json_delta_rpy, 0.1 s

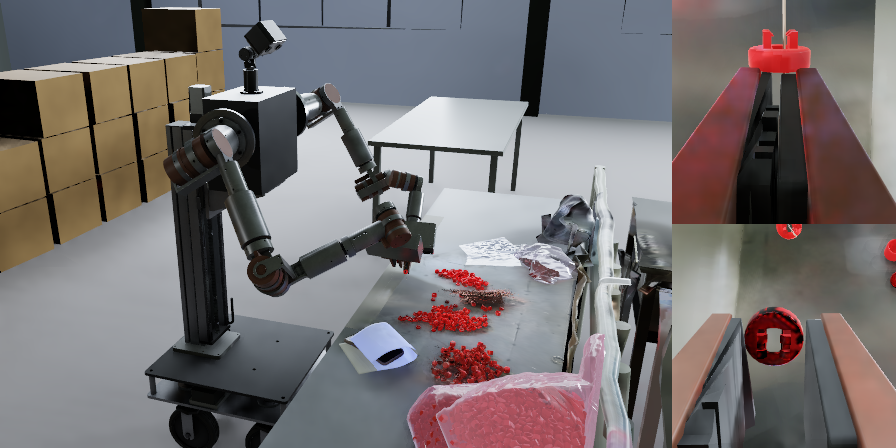R 589 -192 159, -3 68 -73, 100 0 -3, 12. L 589 -72 87, 6 -71 -71, -100 -9 0, 1. Base. Head 0 50. Camera 954 -1799 866, -30 89 -34, 95 32 0

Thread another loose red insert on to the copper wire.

{"right": {"position": {"x": 3.2, "y": 5.5, "z": 1.8}, "rotation": {"roll": 0.9, "pitch": -0.7, "yaw": 1.1}, "grip": 0.00}, "left": {"grip": 0.00}}
